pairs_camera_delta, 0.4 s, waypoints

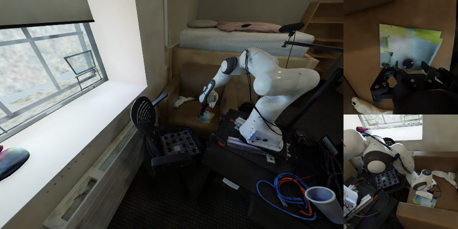R 357 -11 1392, 1 77 64, -49 56 -67, 79. Camera 618, 0 -76 -65

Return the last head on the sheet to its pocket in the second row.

position x=-6 y=+5 z=+12 rotation rx=+0.5 ry=-1.1 rz=-0.5 grip=+1
